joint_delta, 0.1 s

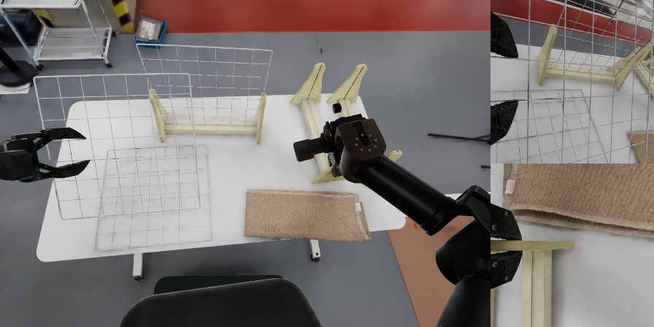R joints -61 -52 74 -92 31 33 87, 493 -362 106, 2 -25 -97, 99 13 -1, 12. L joints 2 45 23 -112 -10 -3 -77, 469 343 262, 54 -51 -67, -80 -8 -59, 54. Camera 135 -5 866, 44 -8 -89, -3 -100 7

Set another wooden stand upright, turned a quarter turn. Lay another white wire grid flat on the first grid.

R484513515521491513489488 L503502494519503493495477
